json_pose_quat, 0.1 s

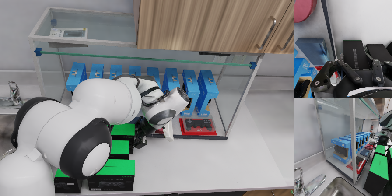R 450 -275 66, 3 50 -87, -100 7 1, 60. Camera -122 -204 923, 69 -14 -71, -10 -99 10
{"arm": {"position": [0.450, -0.275, 0.066], "rotation": [0.186, -0.658, 0.707, 0.180], "gripper": 0.060}}

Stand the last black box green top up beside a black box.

{"arm": {"position": [0.453, -0.275, 0.063], "rotation": [0.187, -0.657, 0.707, 0.180], "gripper": 0.074}}
